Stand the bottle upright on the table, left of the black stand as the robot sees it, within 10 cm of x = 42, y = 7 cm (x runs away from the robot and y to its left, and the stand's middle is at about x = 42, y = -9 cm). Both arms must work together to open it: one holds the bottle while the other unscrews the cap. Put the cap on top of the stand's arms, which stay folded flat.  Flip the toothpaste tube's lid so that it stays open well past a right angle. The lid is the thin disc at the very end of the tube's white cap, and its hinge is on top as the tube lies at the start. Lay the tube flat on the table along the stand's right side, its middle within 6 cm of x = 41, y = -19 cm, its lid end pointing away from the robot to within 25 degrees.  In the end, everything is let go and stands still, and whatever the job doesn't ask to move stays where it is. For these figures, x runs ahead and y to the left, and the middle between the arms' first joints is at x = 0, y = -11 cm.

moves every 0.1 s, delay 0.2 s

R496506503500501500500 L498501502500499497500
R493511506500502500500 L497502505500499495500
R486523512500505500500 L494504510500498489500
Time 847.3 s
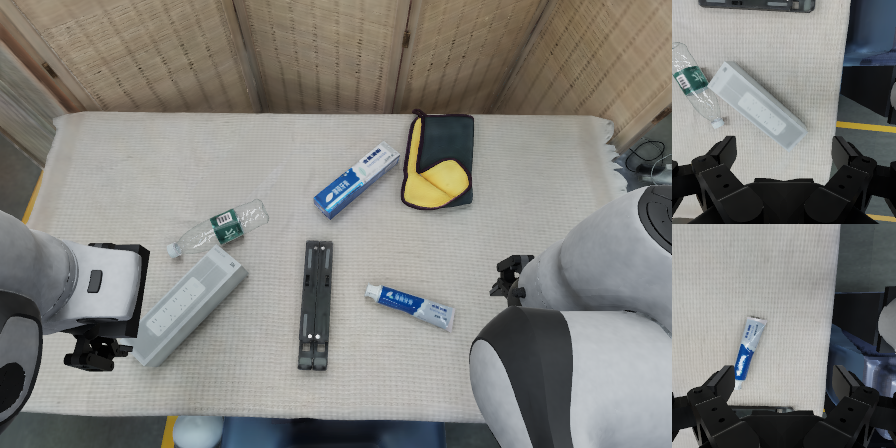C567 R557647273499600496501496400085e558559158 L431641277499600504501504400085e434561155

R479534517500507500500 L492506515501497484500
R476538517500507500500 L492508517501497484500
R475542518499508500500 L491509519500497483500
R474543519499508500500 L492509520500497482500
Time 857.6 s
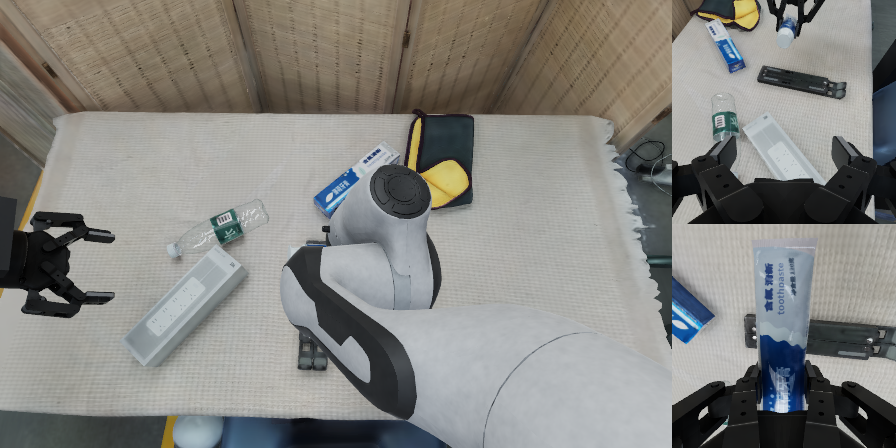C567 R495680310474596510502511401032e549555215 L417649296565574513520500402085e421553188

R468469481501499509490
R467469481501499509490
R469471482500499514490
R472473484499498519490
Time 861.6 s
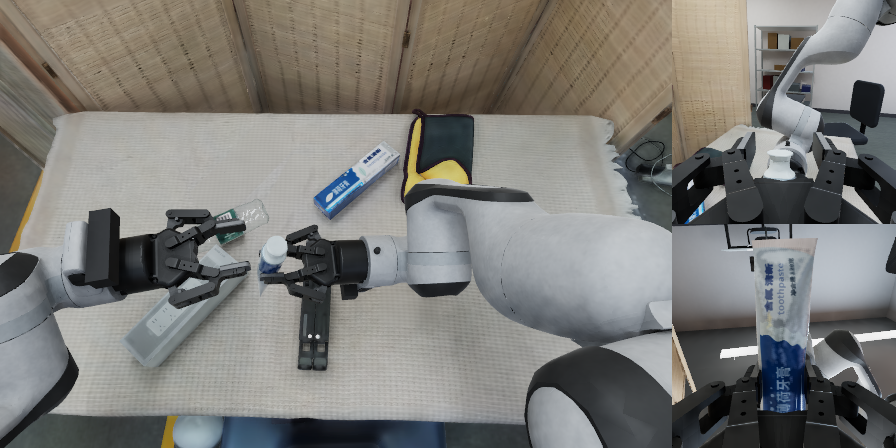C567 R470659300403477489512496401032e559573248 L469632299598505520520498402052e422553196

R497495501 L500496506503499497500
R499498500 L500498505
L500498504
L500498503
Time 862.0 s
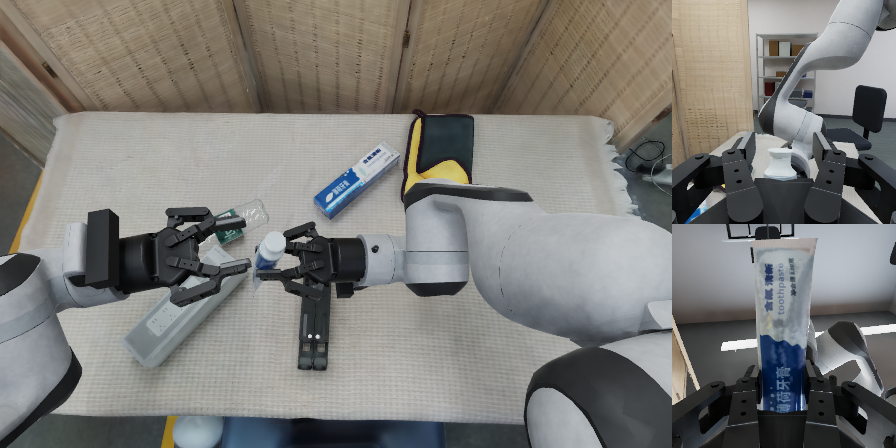C567 R469657301404473490511497401032e558573248 L470631300598501521521500402052e422553197

L499498502
L499499501
L499499501
hold
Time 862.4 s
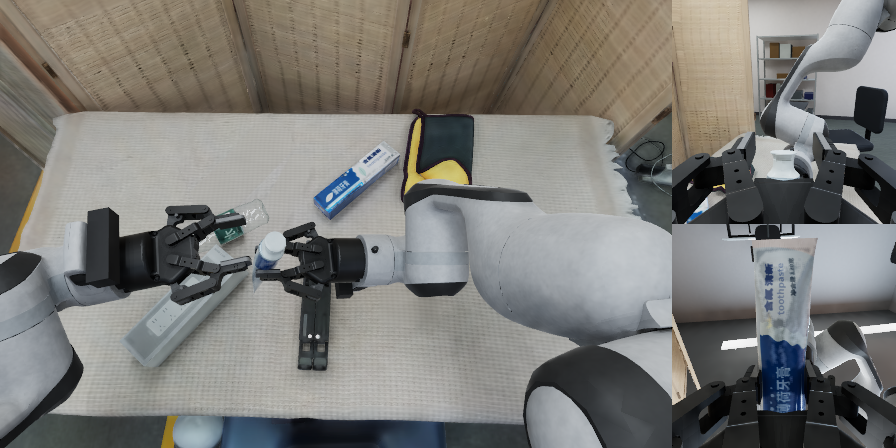C567 R469657301404473490511497401032e559573248 L469631301598500521521501402052e422553197

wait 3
L510507501
L519514502
L525518504
L529522505
L525521505
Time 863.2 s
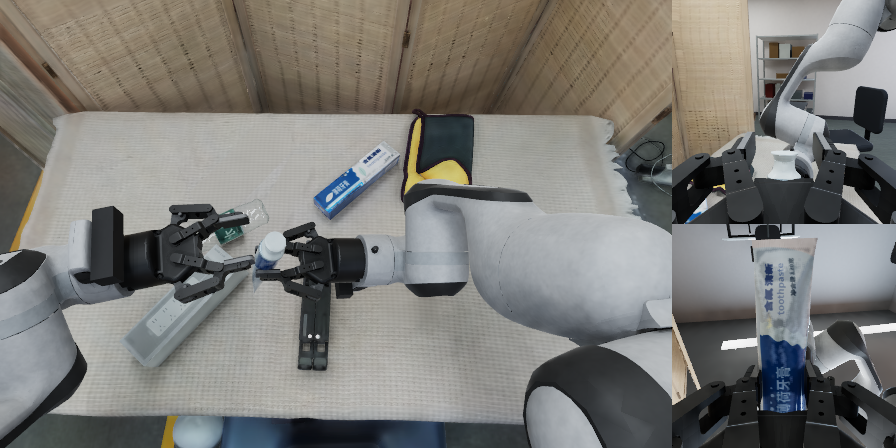C567 R469657301404473490511497401032e559573248 L472632301598500520520500402052e423553200

L520519505
L513514504
L509509504
L505505504
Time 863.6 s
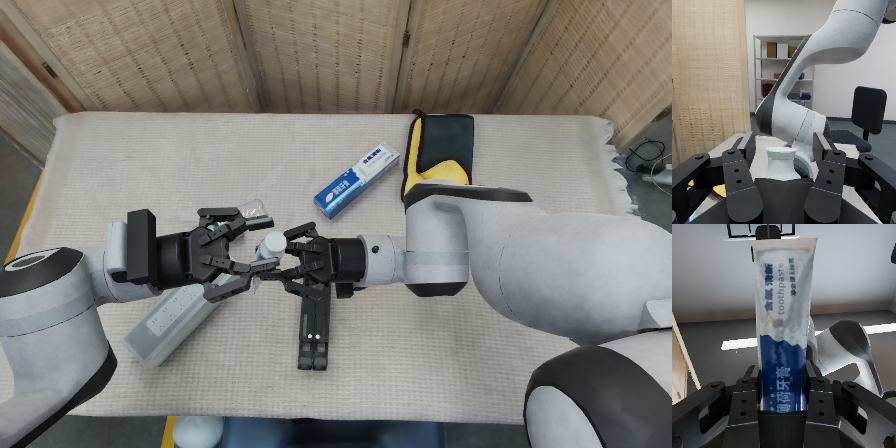C567 R469657301404473490511497401032e559573248 L479638302598500519519499402052e426553205

L503503503
L502502503
L502502503
L502503503501499501460
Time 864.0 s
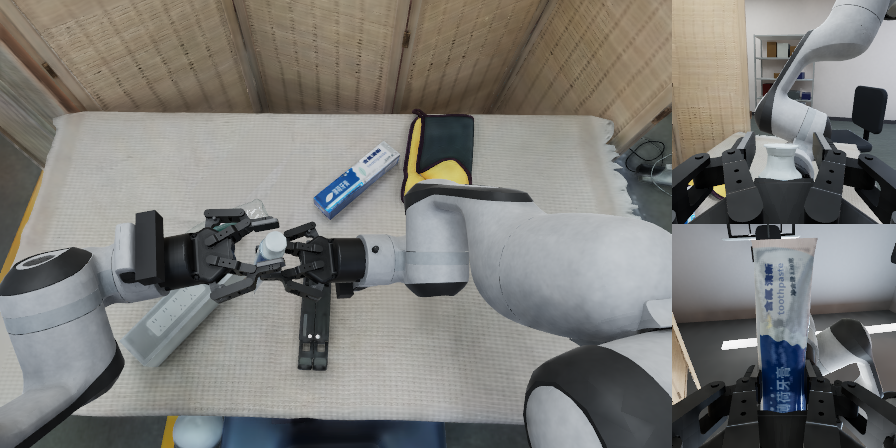C567 R469657301404473490511497401032e559573248 L480638302598499520520499402052e426553206

L502503503501499501460
L502503502501499501460
L501503502501499501461
L500502501500499501470
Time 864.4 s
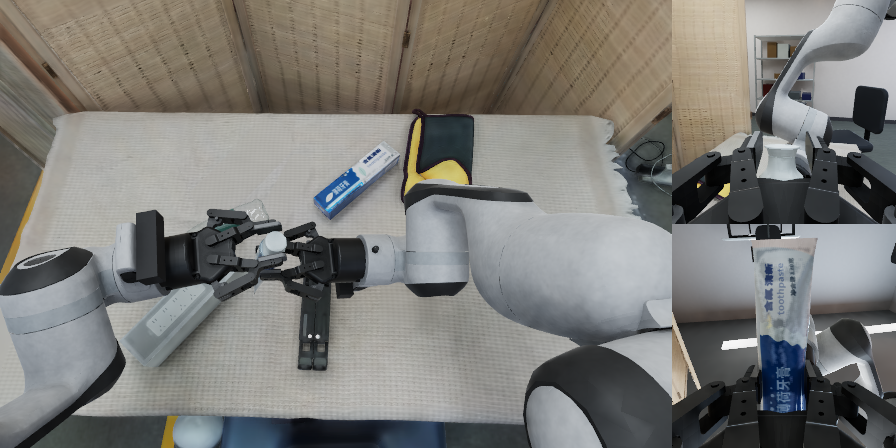C567 R469657301404473490511497401032e559573248 L480638303598499520520500402030e427553206

L500502500500500501471
L500501500500500501471
R498499499 L499501500500500501471
R498499499
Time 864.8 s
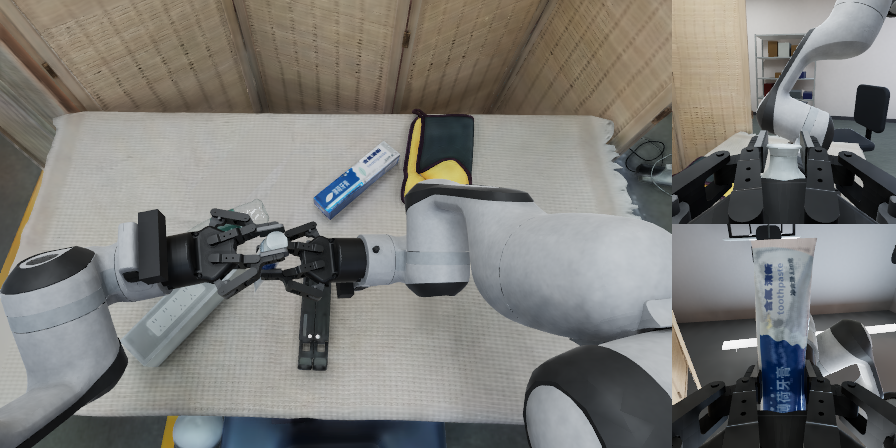C567 R470657301404473490511497401032e558573248 L481639303598500520520500402029e427553206

R498499499
R498499499
R498499499
R501501499501499495490 L499501500499500504490
R503504500502499490490 L500500500499500509490
R508506500504499482490 L501499500497500515490
R513507500505499475490 L501496498496500519490
R517504499505498471490 L501493497495500521490
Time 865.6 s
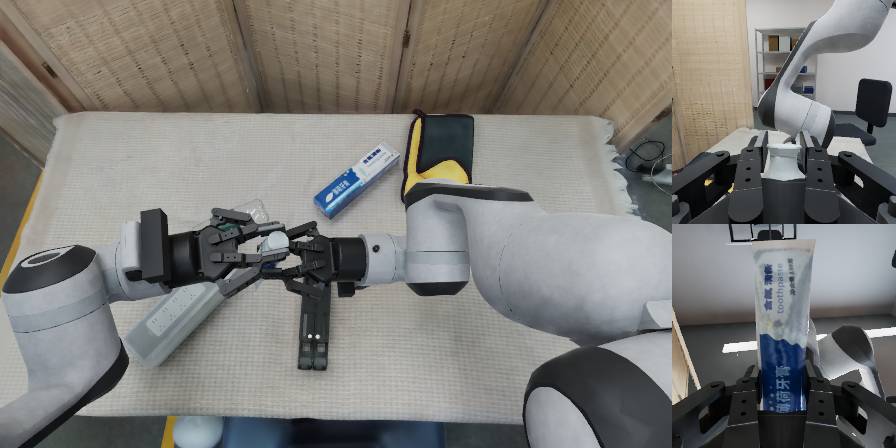C567 R470659302403479491510497401032e558572246 L481640304597507521521501402029e426553203

R520503497505499469490 L502491495494501521490
R522502495505499468490 L503491493493501521490
R523503493505499468490 L504493492493502521490
R524503493505499468490 L504495491493502522490
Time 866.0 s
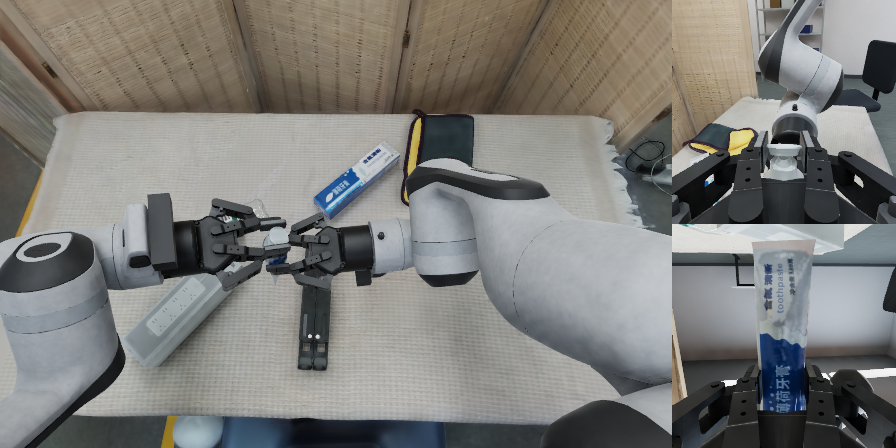C567 R473661304401506489511500401032e556565237 L481640306593530522522503403029e424552194

R525503494506500468490 L505496491493502522490
R525502494506500468490 L505497492493501522490
R526501495506500469490 L505497492493501522490
R526500495506500469490 L505497493493501522490
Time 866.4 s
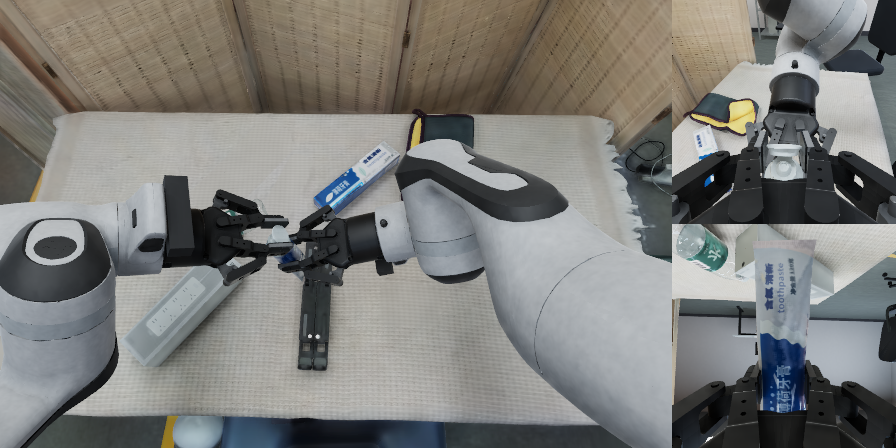C567 R479662305407535490512503401032e554559225 L482639305583552520521503402029e424552187

R526499496506500469490 L505498493492501522490
R525498497506500469490 L504498494492500522490
R525497497507500469490 L504499495493500522490
R524496498507500469490 L503499495493500522490
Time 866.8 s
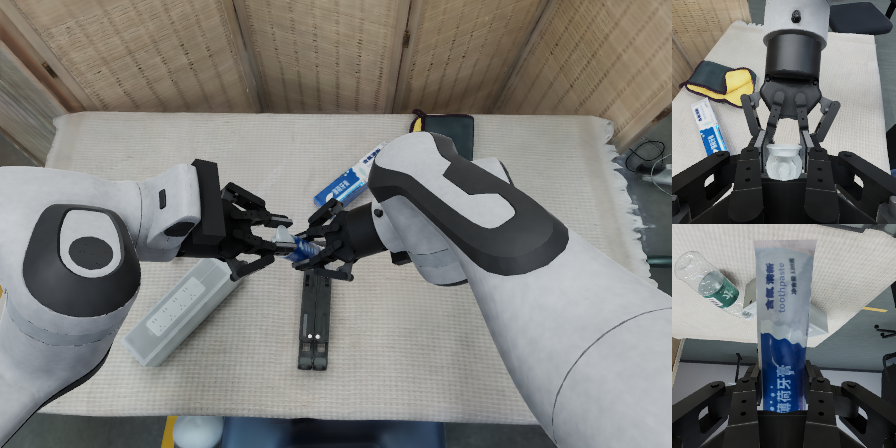C567 R485661306421561492513504401032e553555214 L483639305569571516520503402029e426552184

R522495499507500470490 L503500496493500521490
R517497499506500478490 L502499497494499516490
R515498499506501480490 L502500497495500514490
R514499499505501482490 L502501497494500513490
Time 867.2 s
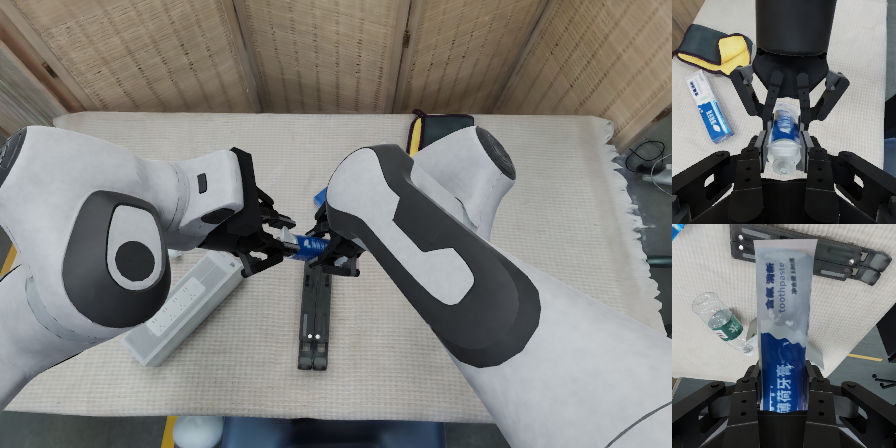C567 R490659306441581496516506401032e552553206 L484639304552584514520503402029e429552184

R514499499504501482490 L501502498494500513490
R512499499504501485490 L501500498494500511490
R511498500504500485490 L501499499494500511490
R510497501504500484490 L500499499494500512490
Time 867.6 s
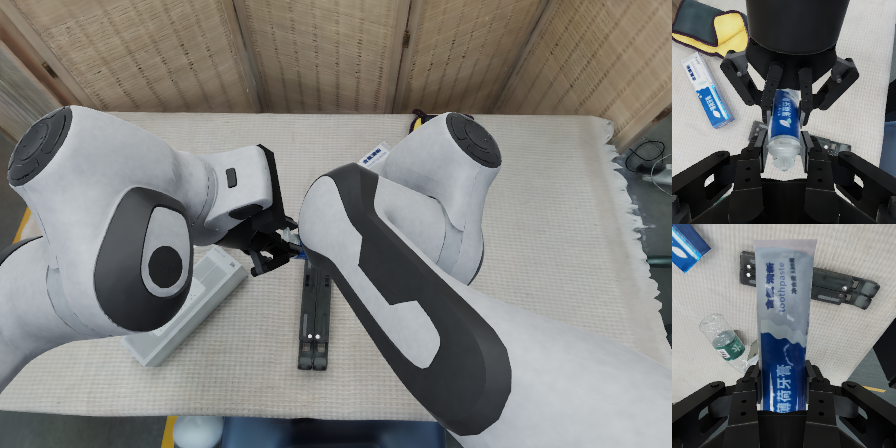C567 R493657306454589498516507402032e551553203 L485640304542590512520503402029e431552185

R510496502505500485490 L499499500495500512490
R507497503504499489490 L499498501496499508490
R505499503504499494490 L499497501496499505490
R503500503503499496490 L498497501497499503490
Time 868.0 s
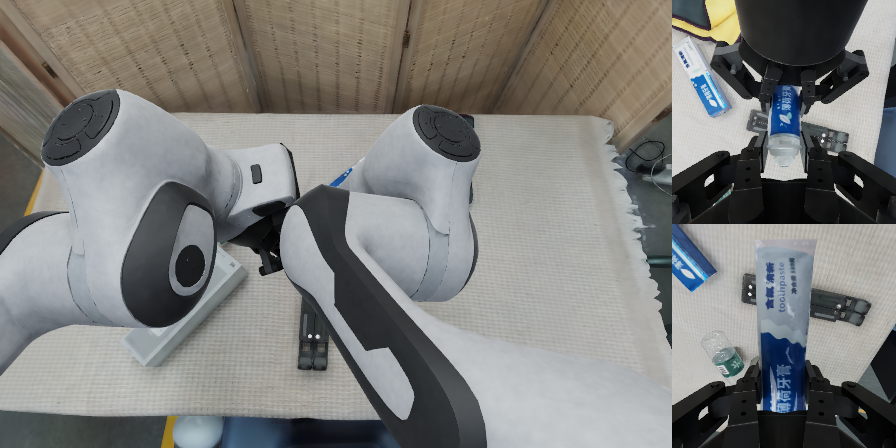C567 R495656306466594501516507402032e551552200 L485640304533594509520503402029e433552186

R503501502503499497490 L498497501497499502490
R503501502503499497490 L498497501497499502490
R503501503503499497490 L498497501497499502490
R504501503502499497490 L498497501
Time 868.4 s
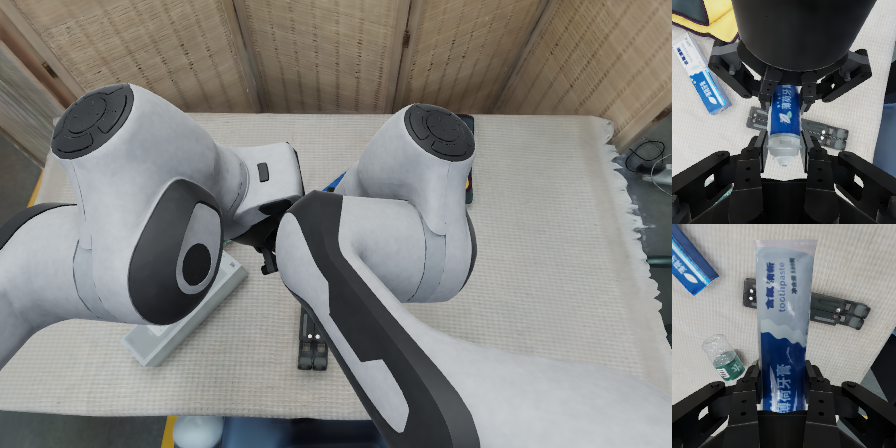C567 R495656306467594501517507402032e551552200 L485640304531595508520502402029e433552187

R504502502 L499498501
R504502502 L499498500
R504502501 L498499500
R503502501 L498499500
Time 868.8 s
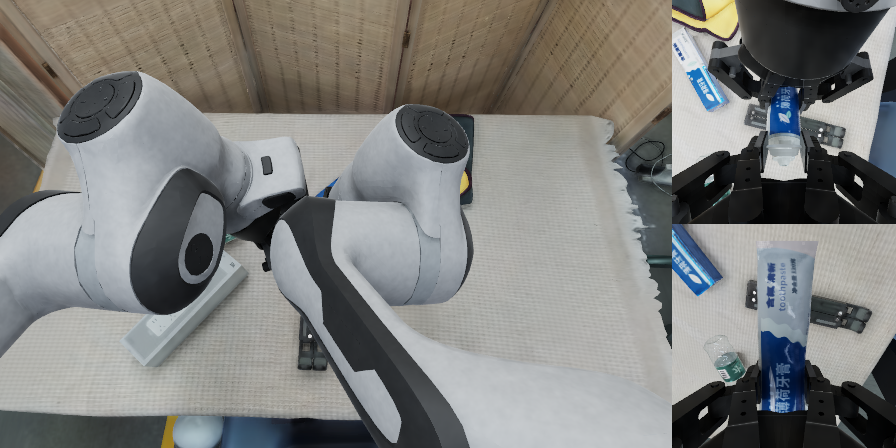C567 R495656306469595503518509402032e550552199 L485640304530595506520500402029e433552188

R503502501 L498499499
R503502501 L498499499
R503502501 L498499499
R503502501 L498498499500500500526
R503502501 L498498499500500500526
R503501501 L498498499500500500526
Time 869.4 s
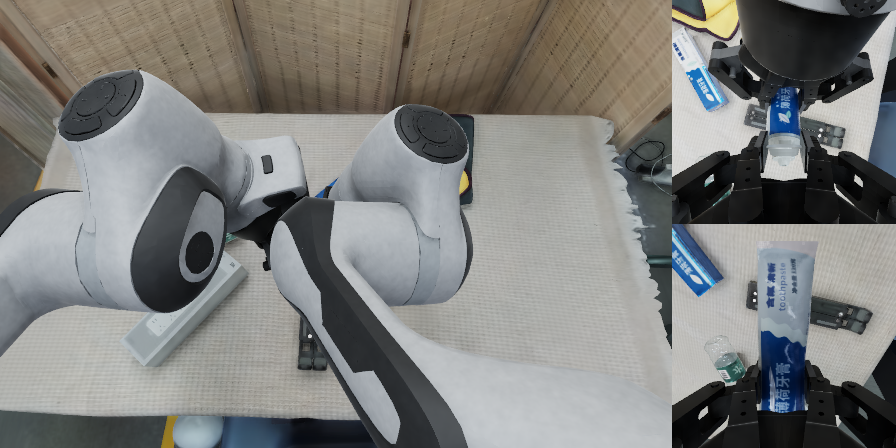C567 R495656306469595503518509402032e550552199 L485640304530595506520500402029e433552188

L498500498500500500519
R501505502 L492502495500500500510
R503512502500502502490 L486501494
R508525501500505501490 L477505498499499499529
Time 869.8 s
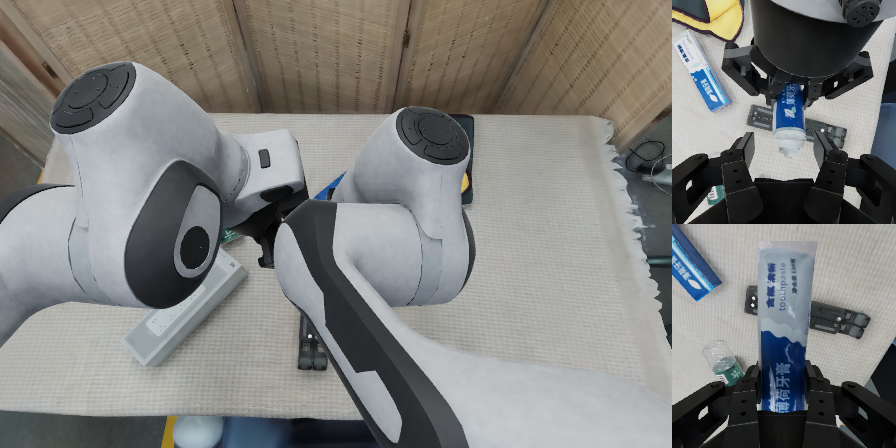C567 R497657306470595502518508402032e550552200 L485638305530595507520500402056e433552188

R512536500499508501490 L470509501499499498530
R512540499498510501490 L468513503499499497526
R511543497497514501490 L469522507499498496518
R510543497497517501490 L473529511499498495509
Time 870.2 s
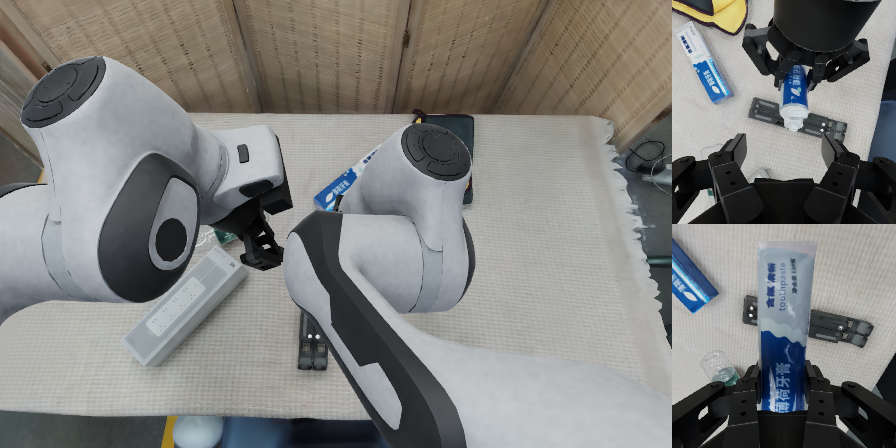C567 R501666306472596504514508401032e550553203 L477638306531595506523499403076e432552188

R509544496497518501490 L477536516498497494500
R505532497498515501490 L487531515499498494500
R504532497498515501490 L487534520500498493500
R504533497497517501490 L486535523500497493500
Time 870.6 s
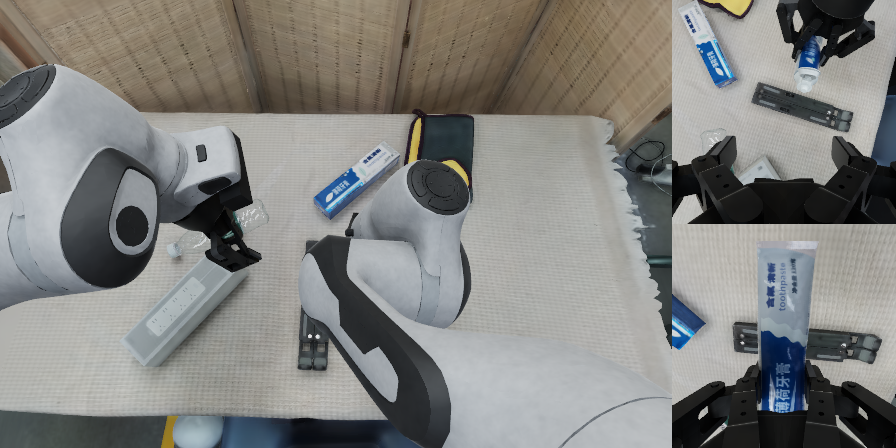C567 R505679304474597505500505400032e550554208 L467645309533594504526495404085e432552191

R505537496497519500490 L482537527500496493500
R503529497498515501490 L487530522501497494500
R502525498498515500490 L486531525501497494500
R501520499497516500490 L485531527501496494500
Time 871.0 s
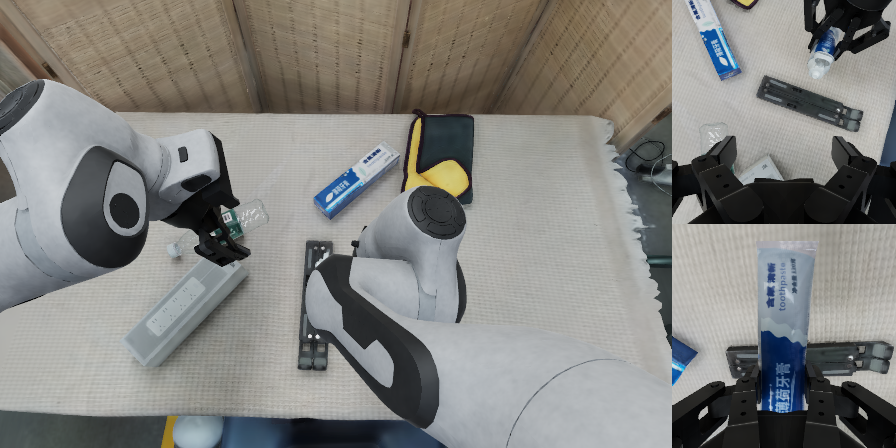C567 R508689303476597506486503401032e550555214 L461653313537593504530492405085e432552199

R501519500497518499490 L482535530500496493500
R500514500498514499490 L486529526501497494500
R499511500498515499490 L484532528501496495500
R499508500498516499490 L483533529501496494500
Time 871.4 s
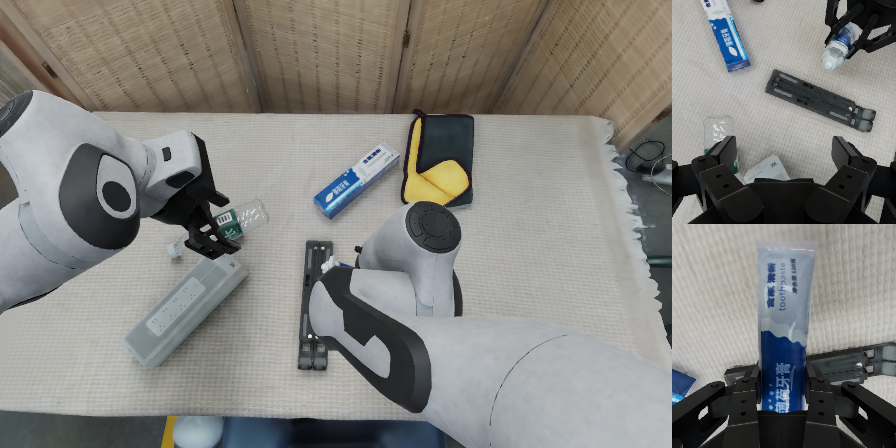C567 R510695302478597507472501404032e550556218 L455660318542591504533489406085e432553207

R499507501498518498490 L480536531500495494500
R499505501498514499490 L484530526501496495500
R500506501498515499490 L483532527500496495500
R501506501498516498490 L483533529500496495500
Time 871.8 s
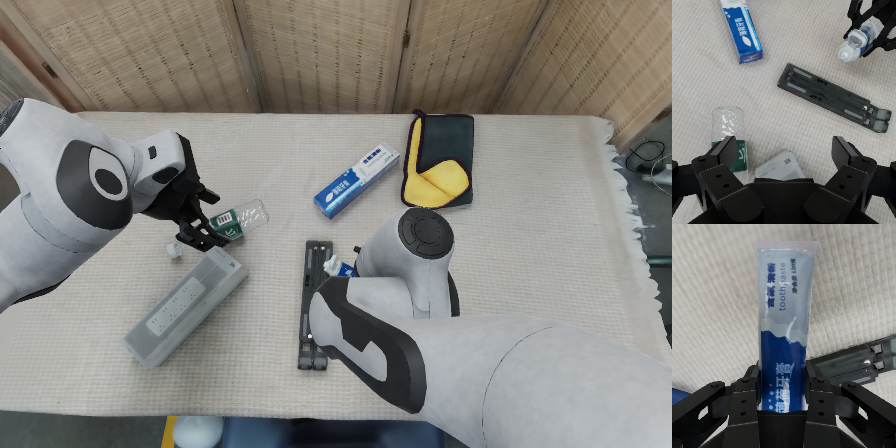C567 R510697302481598508459499409032e550557220 L448668324546589505536486408085e432555216

R501507501498518498490 L480536531500496494500
R500506500498514499490 L485530525500497495500
R500507500498515499490 L484533525500497494500
R501507500498517498490 L484534525499497494500
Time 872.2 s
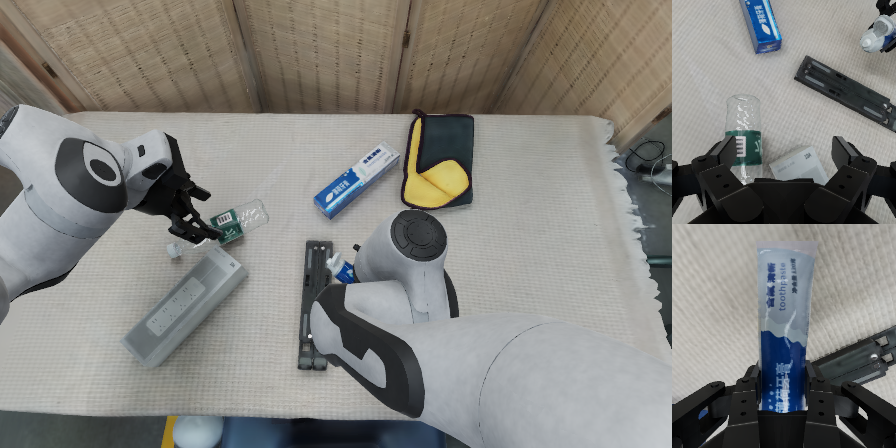C567 R510698302483598508447498415032e550557221 L442676330548587506540484410085e432559226

R501508501497519498490 L482537527499497493500
R501509500497521498490 L483544525500497494500
R501510501497522498490 L487550522500497494500
R501508502497520498490 L492547518500498495500
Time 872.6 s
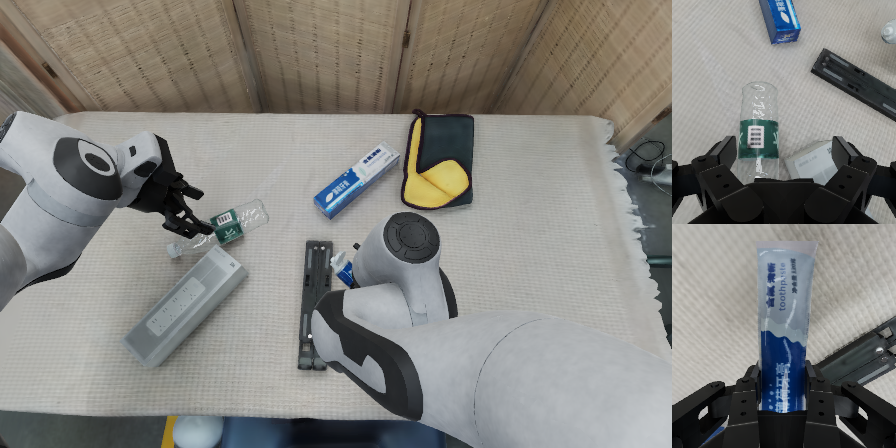C567 R511700301487599507434497425032e549558222 L436684335552585506542481412085e430564235

R501509502497522497490 L498542513501499496500
R501510503497524497490 L502536511501500497500
R500511503496527497490 L505524509
R500511504495528497490 L505515508503500498500
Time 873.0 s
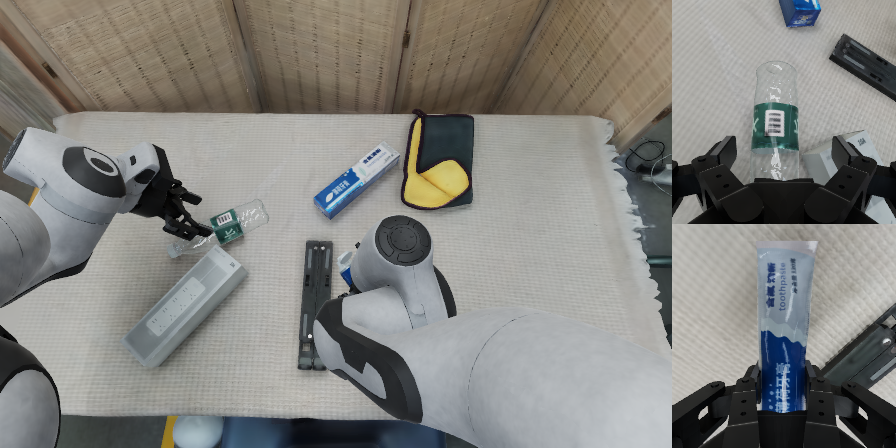C567 R512703300491599507420497440032e548558223 L433696337554584505543478412085e429570243

R500512504495529497490 L504509508503499499500
R501512504494529496490 L503506507503499499500
R501513503494527496490 L502506506503499499500
R501515503494526496490 L502507506503499499500
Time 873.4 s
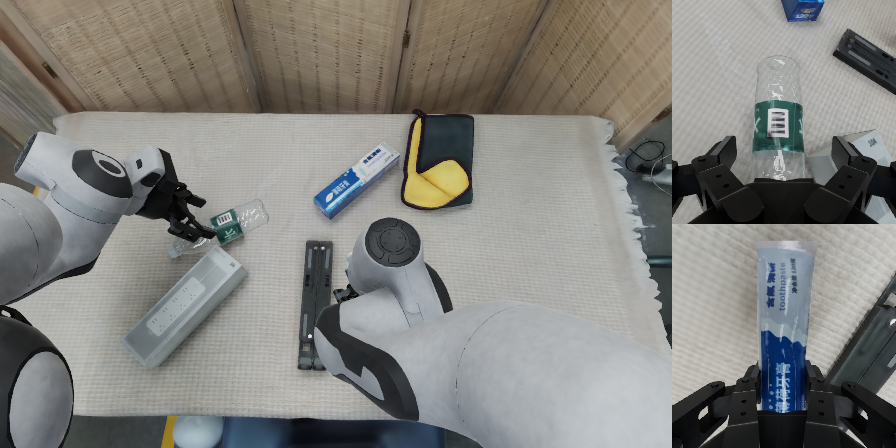C567 R513706300495600505407497464032e546560226 L433698338555584505542478412085e429572246

R501517504496519497490 L502507505
R500517504497513498490 L501507503
R500516505498508498490 L500504502
R500514506499506498490
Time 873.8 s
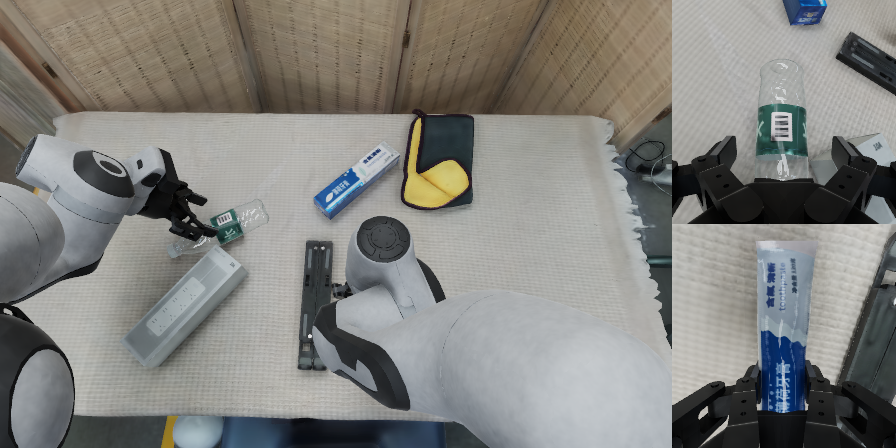C567 R514710299498600501402499482032e545561229 L434699339555583507543479412085e429572246

R499512507499505499490
R498511507500504499490
R498511507500503499490e485508508
R498510507e484507507
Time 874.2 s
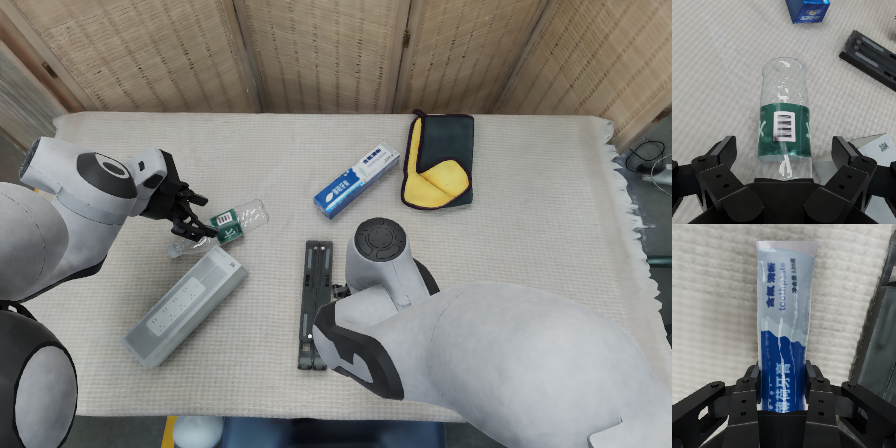C567 R514714299499600499401499486032e543563232 L434700339555583508543480412085e429573247

R497508507
R496505507
R497503507
R498501507
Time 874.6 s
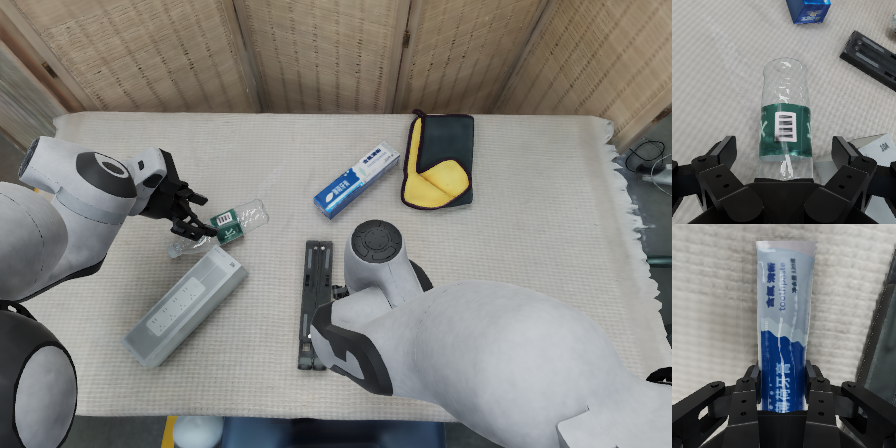C567 R514716299501600499401501487032e541564233 L434700339555583508543480412085e429573247

R498501507
R498501506
R498501504
R499501502
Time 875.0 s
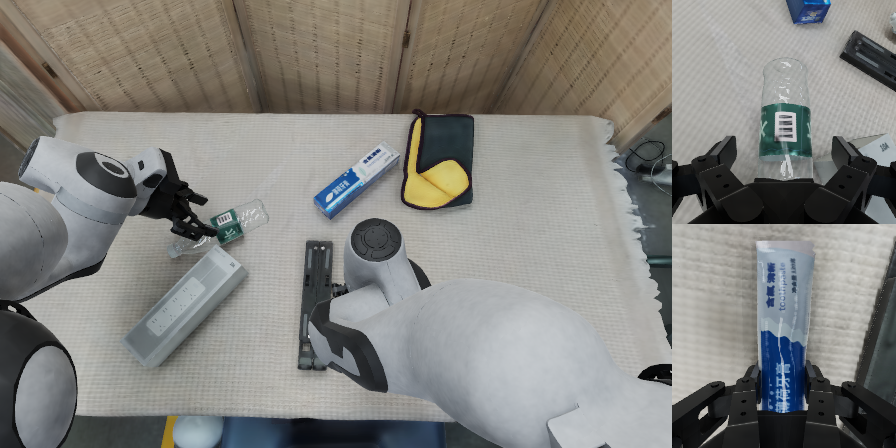C567 R514716300500600500401500488032e540565233 L434700339555583508543480412085e429573247

hold
hold
hold
hold
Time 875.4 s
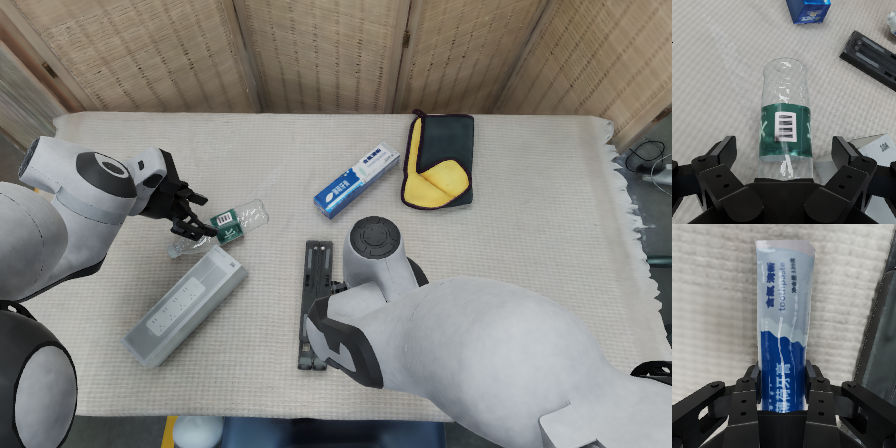C567 R513716301500600500401500488032e539565233 L434700339555583508543480412085e429573247

R501501499500500500521 L506506500
R501501499500500500521 L512514501500501500500
R501501499500500500521 L515521502
R500500499500500500514 L516527503
R500494499500500500506 L515530503
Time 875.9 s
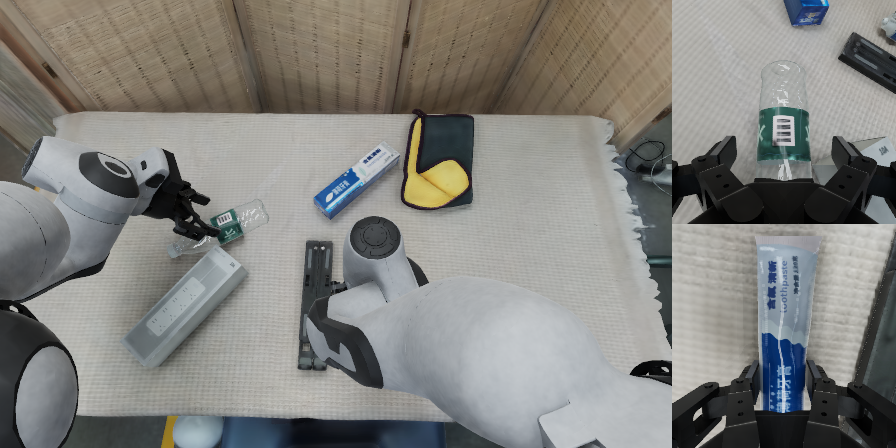C567 R514716301500600500401500488047e539565233 L436701340556583507542479412085e429573248

R500488500 L513530503
R500473499 L511526504
R500458498 L509522505
R501461496 L506516506
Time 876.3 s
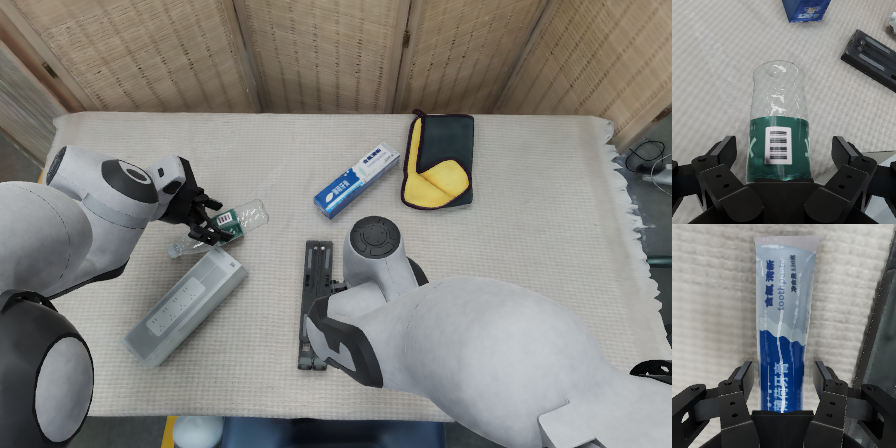C567 R513715302500600500401500488053e540564232 L441708339556583507542479412085e430576250

R502454494 L504513507
R503450492 L503511507
R504461490 L502510507
R505466490 L501509506
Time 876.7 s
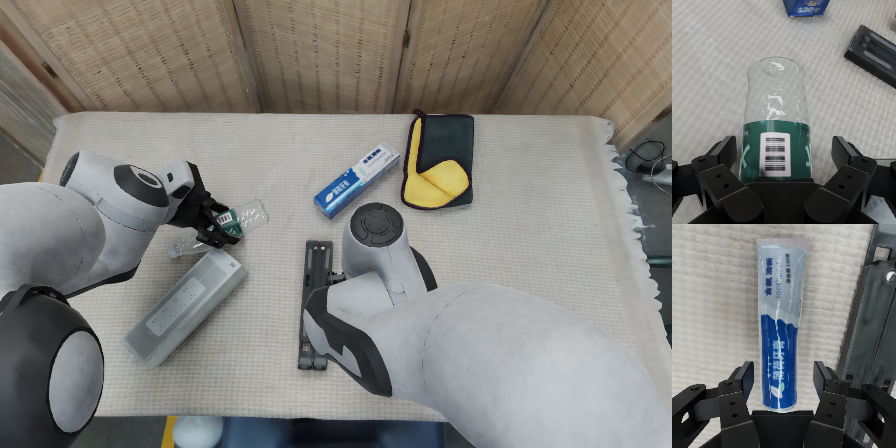C567 R512705303499600501401499488053e543561227 L442710339556583507542479412085e430577252

R506472490 L500508506
R506481489 L500507506
R507487490 L500507506
R507492490 L500507506500500501460
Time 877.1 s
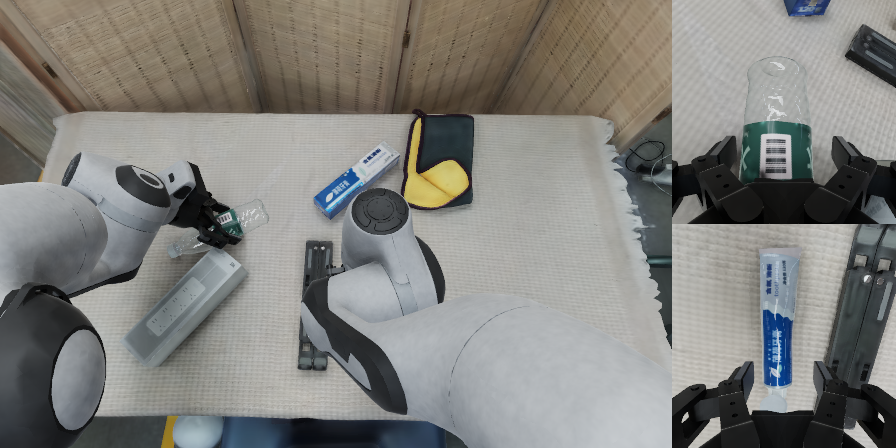C567 R512697303498600501401498488053e545558221 L443711339556583507542479412085e431578252

R507494490 L500507505500500501460
R507494490 L500505504500500501460
R507494490 L499503502500500500460
R505494491 L499500501500500500460
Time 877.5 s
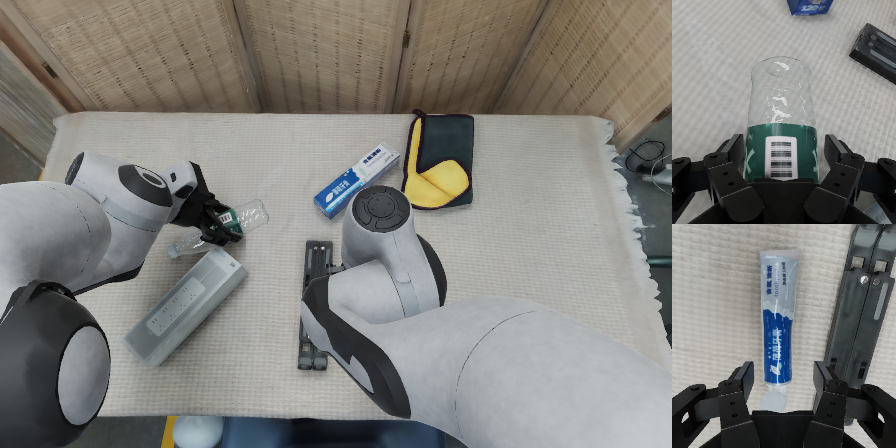C567 R512696303498600500401498488053e546558220 L443712340555583507542479412063e431578253

R503495493 L498500499500500500460
R502496496 L499500498500500500460
R501498498 L499500498500500500460
L499500498
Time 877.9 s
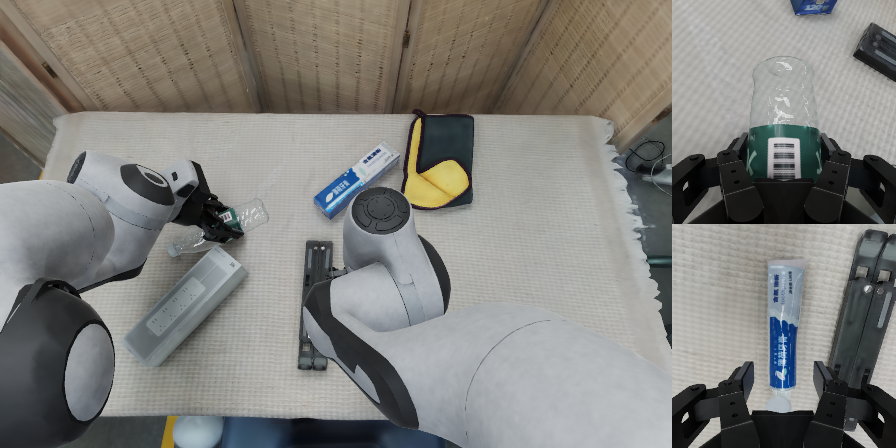C567 R513695301500600500401500487053e547557219 L443713341555583507542480412057e431579253

L500500498
R499502501 L500500498
R499502501 L500500498
R499502501 L497488498
R499502502 L495476497
R499502502 L495461494497498500490
R499502502 L498448490494496499490
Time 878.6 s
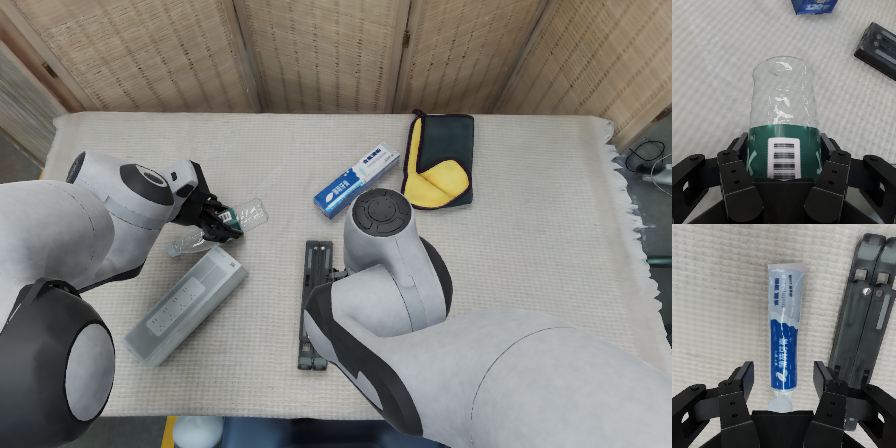C567 R514694300500600500401500488053e547556218 L442712341555583508543480412057e431578253

R499502502 L500449487492496499490
R499502502 L506449480488491499490
R499502502 L510452474483487499490
R499502502 L514454469479484498490
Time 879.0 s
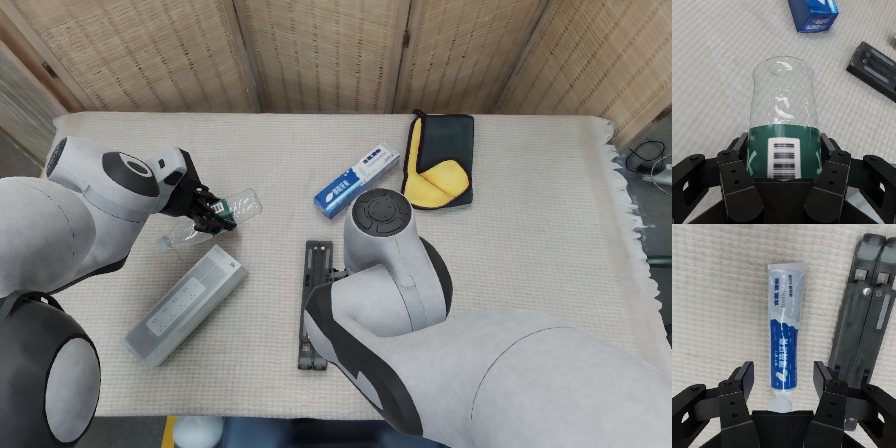C567 R514694300500600500401500488053e547556218 L441700342556583507547476415057e431574248

R499501502 L515455467478482498490
R499500502 L512463467478482499490
R499500503 L509471466477481499490
R499500502 L507478465477481499490
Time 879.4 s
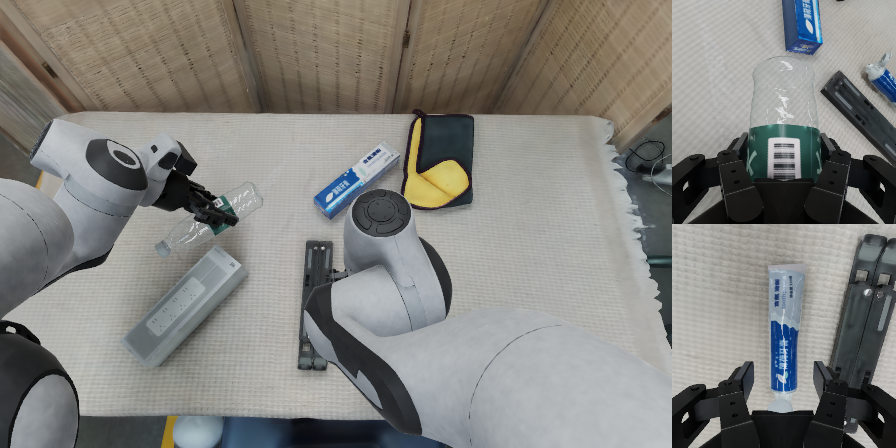C567 R514695300500600499401500488053e547557218 L445689337558581502559460430057e432569242

L506483466477481499490
L506485466477482499490
L506485466477482499490
L506484467477482500490
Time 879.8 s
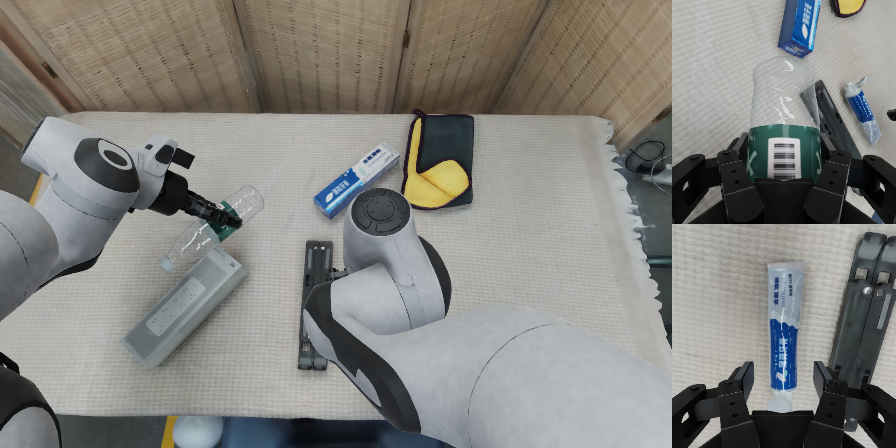C567 R514695301500600500401500488053e547557218 L448685330562579497570443456057e432565238

L506483467477481500490
L506483467477481499490
L507483467477481499490
L507483467477481499490
